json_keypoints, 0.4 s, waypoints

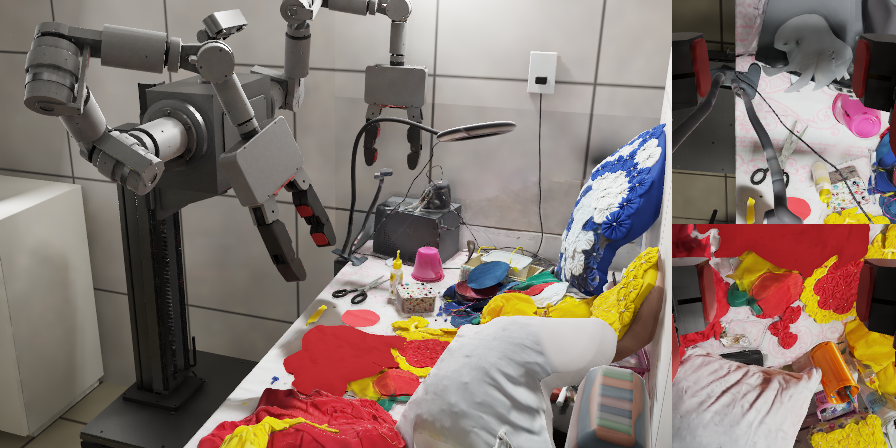R 399 -338 289, 35 19 -92, 15 95 26, 106. L 354 436 289, -1 -3 -100, 100 3 -1, 106. Camera 939 -1679 890, -32 88 -34, 94 34 0
{"right": {"points": [356.5, -360.7, 399.0, 388.9, -397.7, 272.7, 408.2, -277.6, 305.2]}, "left": {"points": [355.6, 439.5, 409.3, 416.9, 437.5, 288.4, 291.0, 433.5, 290.3]}}

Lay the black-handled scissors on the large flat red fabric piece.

{"right": {"points": [396.3, -265.6, 316.3, 420.9, -276.3, 183.4, 449.9, -167.3, 239.8]}, "left": {"points": [355.5, 439.6, 409.3, 416.9, 437.6, 288.5, 291.0, 433.4, 290.2]}}
